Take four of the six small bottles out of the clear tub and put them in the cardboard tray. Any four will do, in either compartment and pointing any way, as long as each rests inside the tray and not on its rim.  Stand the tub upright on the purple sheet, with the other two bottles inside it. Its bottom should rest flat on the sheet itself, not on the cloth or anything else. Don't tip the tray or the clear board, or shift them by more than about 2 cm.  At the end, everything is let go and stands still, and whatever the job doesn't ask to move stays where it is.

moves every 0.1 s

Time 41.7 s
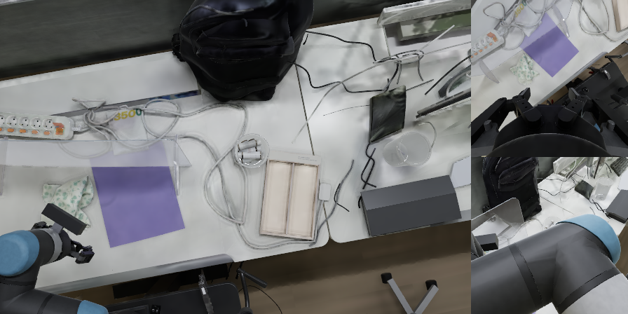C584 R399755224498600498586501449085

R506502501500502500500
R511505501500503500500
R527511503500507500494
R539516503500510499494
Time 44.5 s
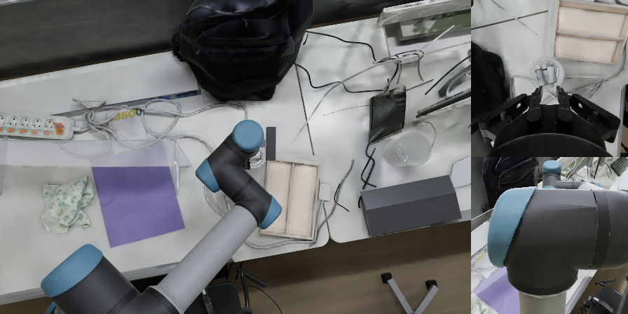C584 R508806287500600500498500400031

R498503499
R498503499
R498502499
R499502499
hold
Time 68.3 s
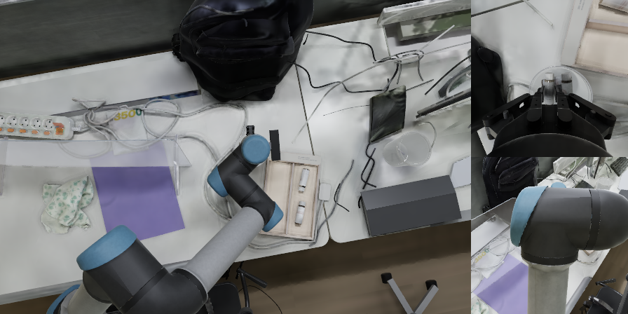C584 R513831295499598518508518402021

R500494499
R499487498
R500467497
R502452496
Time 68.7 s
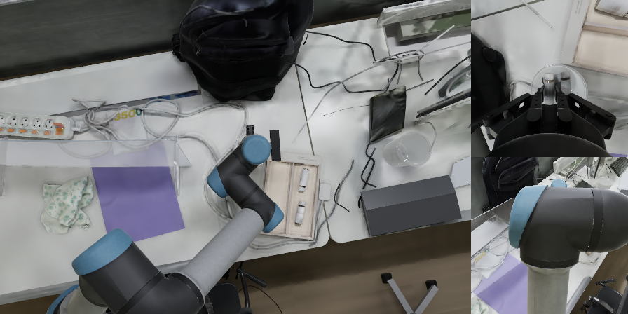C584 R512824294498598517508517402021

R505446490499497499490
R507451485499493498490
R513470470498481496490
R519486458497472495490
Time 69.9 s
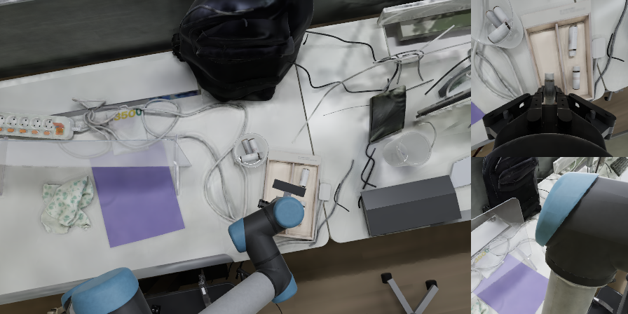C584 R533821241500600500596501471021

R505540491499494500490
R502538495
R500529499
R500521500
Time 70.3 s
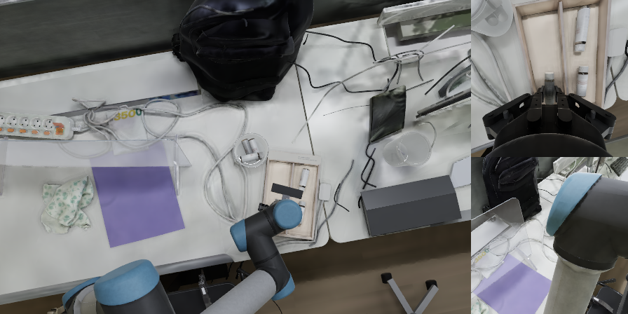C584 R534833240500600500597500475021

R500509500
R500504500
R499501500
R500500500
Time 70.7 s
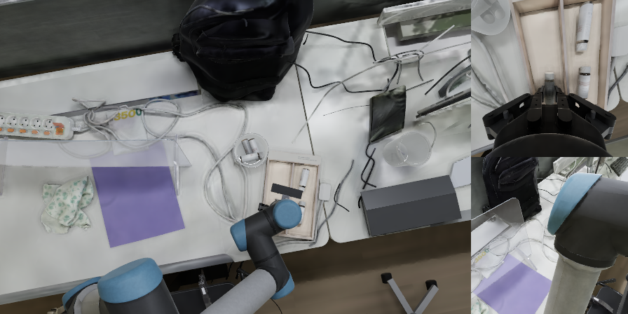C584 R534835240500600500597500475021

R500500500500500500514
R500499500500500500507
R500499500500500500507
hold
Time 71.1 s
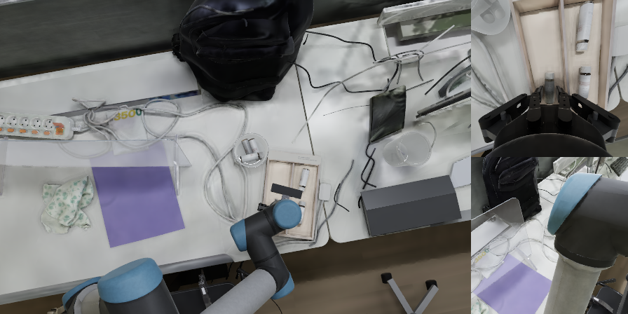C584 R534835240499600500597500475029

hold
hold
hold
R500492500
R500486500
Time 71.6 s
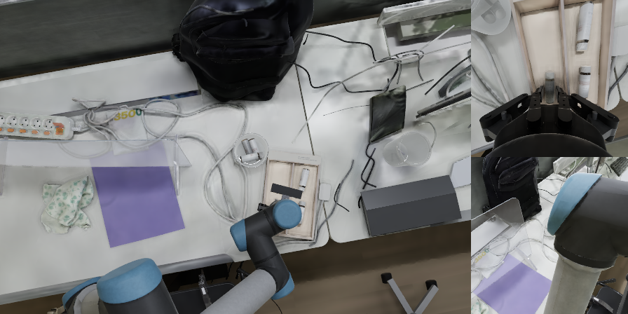C584 R534834239499600500597501475028

R499469504
R497457507
R492448517500505499500
R487449525500509499500
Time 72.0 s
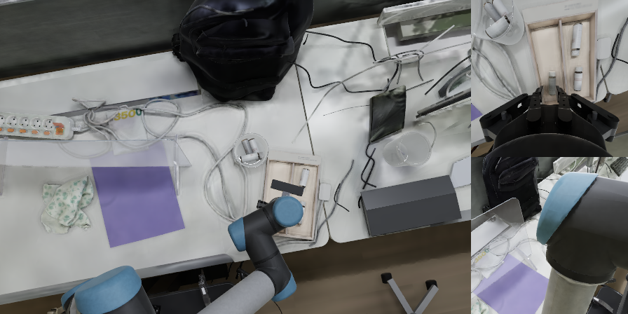C584 R531819243499600499596500471028

R477462542500524499500
R470474553501536499500
R465486562501547500500
R464489563500548500500
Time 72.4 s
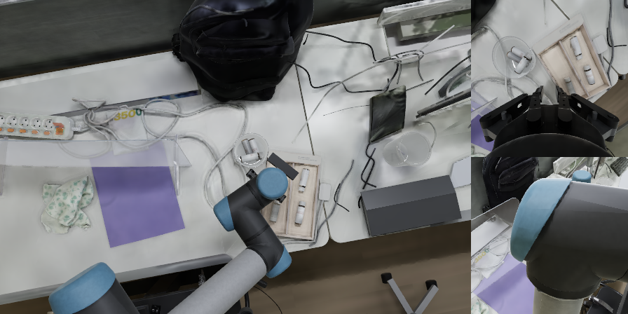C584 R521810262500600500573500432028

R467493557500544500500
R470494551500539500500
R477497540500530500500
R481498534500525501500
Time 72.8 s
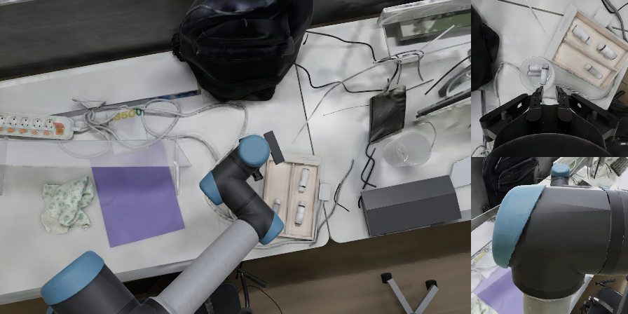C584 R511807278500600500537500407028

R487499522500516500500
R491500514500511500500
R496501506500504500500
R499502503
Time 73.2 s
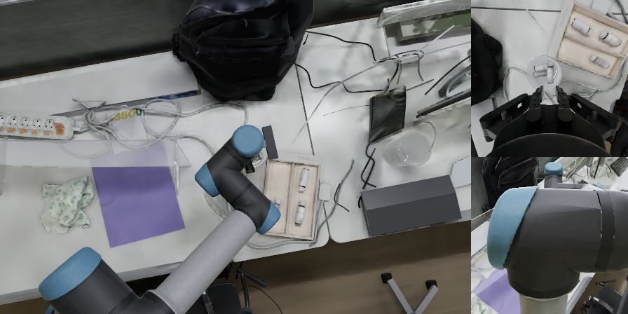C584 R508806284500600500521500402028

R500501502
R500501501
R500502501
hold
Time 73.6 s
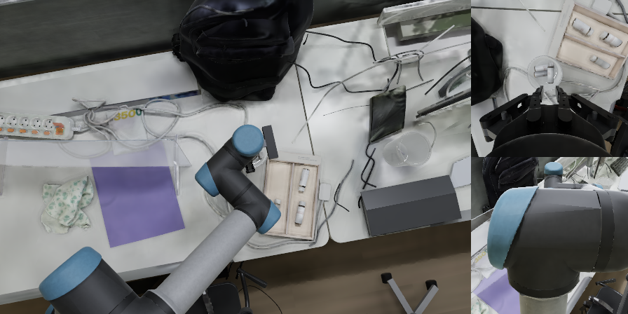C584 R508807284500600500521500402028

hold
hold
hold
R502504501498500500500
R503509501496500499500
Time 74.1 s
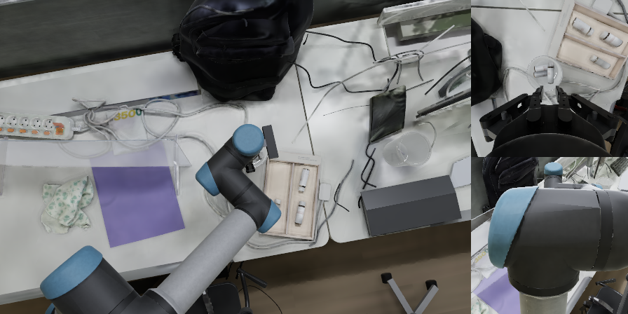C584 R508808285500600499521499402028

R508521501491500498500
R512529501487500497500
R515538501484500497500
R514541501484499497500
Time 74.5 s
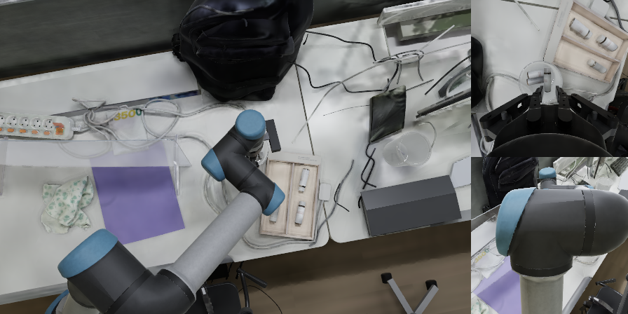C584 R513819285503598483521482404028

R509539501490499498500
R504534500495500499500
R500524500
R500518499
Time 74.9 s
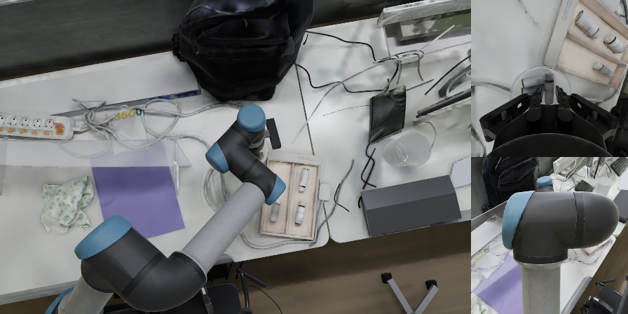C584 R514830285505597476521476405028

R500508499
R500504499
hold
hold
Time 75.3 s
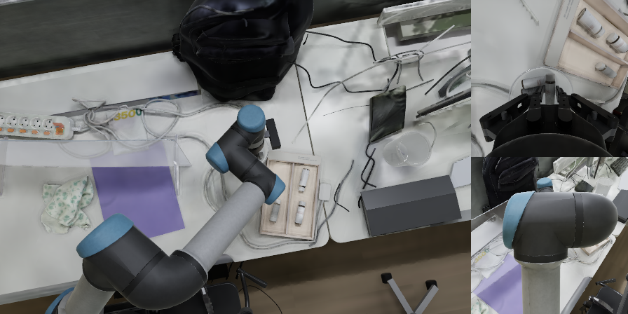C584 R514832285505597476521476405028

R500500499500500500472
R500499499500500500472
R500499499500500500472
R500499499500500500479
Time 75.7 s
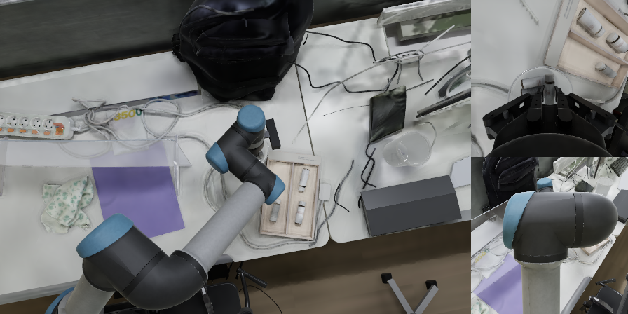C584 R514832285505597476521476405021

R500499499500500500479
R500499500500500500479
R500492500
R500485501
R500467503
R501453505
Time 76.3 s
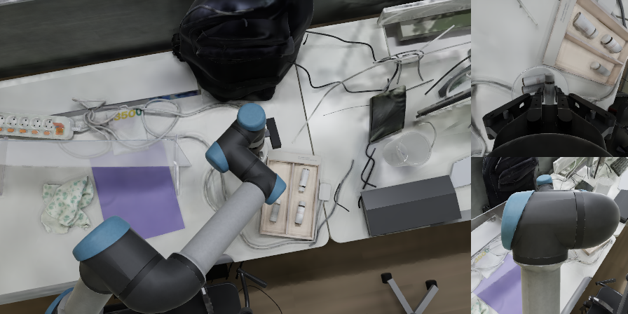C584 R514825285504597476521475405021

R504448503501495500490
R507453501502491501490
R517473491505478505490
R526488482507467508490
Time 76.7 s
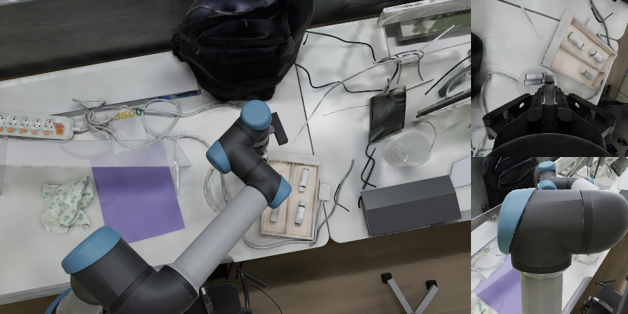C584 R516812285505597478532478408021

R535504473508455510490
R538508470509451509490
R539514469510449507490
R538516469511450506490
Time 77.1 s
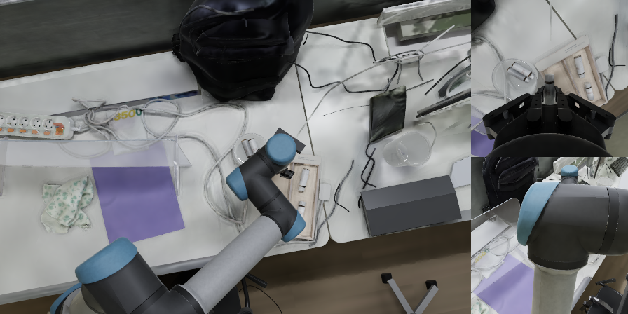C584 R529815274502600491581494442021

R528528478508464503490
R519538485505477502490
R507544495502491501490
R503540497501496501490
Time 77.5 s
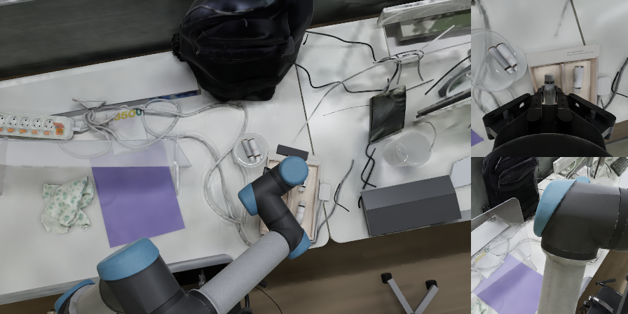C584 R538829267500600500597500475021

R499530500
R499522500
R500511500
R500506500
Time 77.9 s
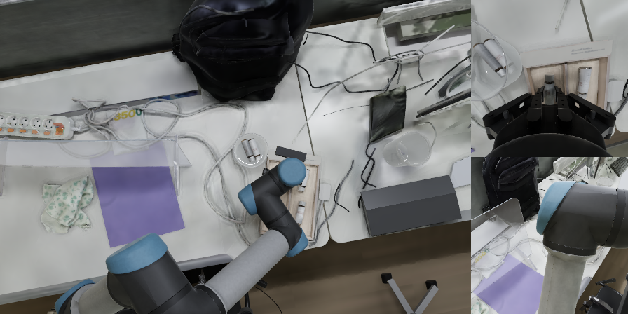C584 R538835267500600500597500475021

R500503500
R499503500
R500501500500500500514
R500499500500500500507
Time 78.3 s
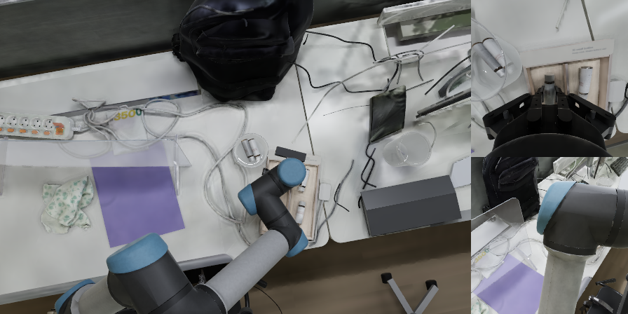C584 R537836267500600500597500475021

R500499501500500500507
hold
hold
hold
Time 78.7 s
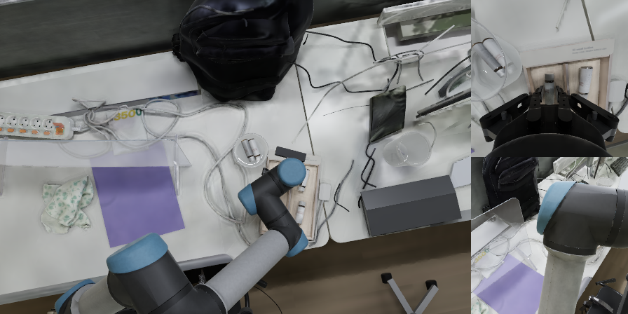C584 R537836267500600500597500475028

hold
R500493500
R500487500
R499471501
R498459502
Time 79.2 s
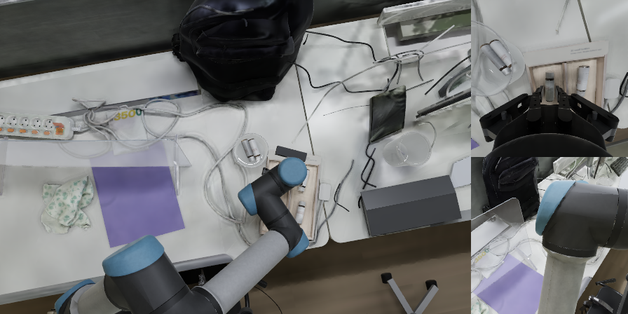C584 R537832267499600499597501475028

R491447505500504499500
R485445508500509499500
R472455514500524499500
R463467518501537499500
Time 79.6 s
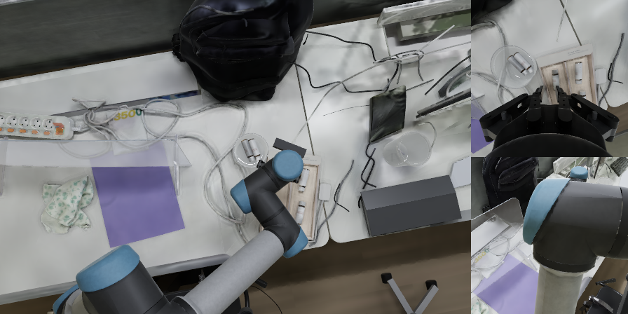C584 R532814270499600499593500463028

R457479520501544499500
R458484518500543500500
R465489515500536500500
R471491512500530500500
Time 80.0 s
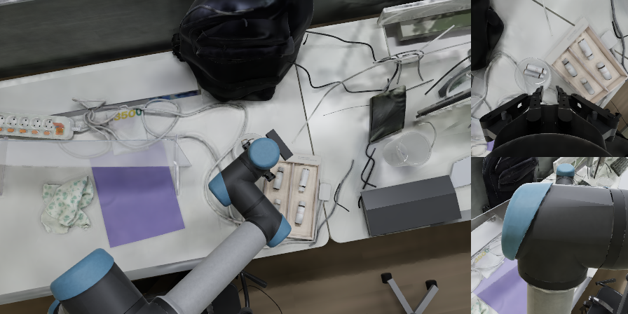C584 R516808277500600500557500418028

R481494508500519500500
R487495505500513500500
R494497502500505500500
R497497501
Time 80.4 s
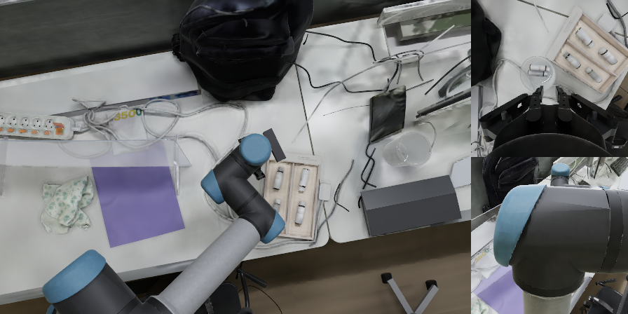C584 R512807279499600500543500410028

R499498500
R499498500
R499498500
hold
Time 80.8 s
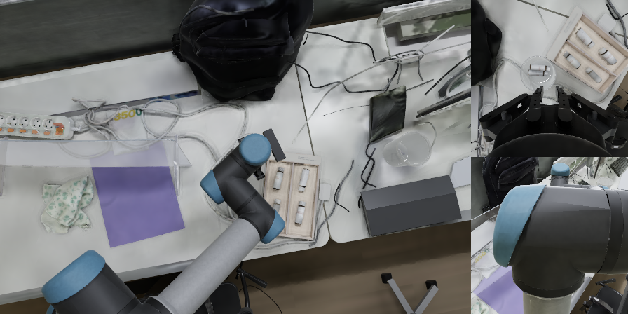C584 R512807279500600500544500410028

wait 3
R504506500
R508511499501500500500
R517526498502500501500
R523537496503500501500
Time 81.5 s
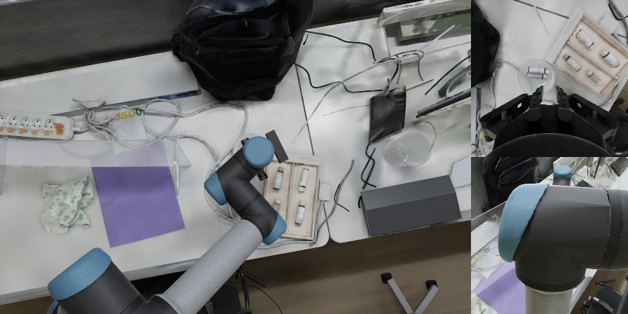C584 R515812278499600502544502410028

R519544497
R510542497
R503532498
R502524498
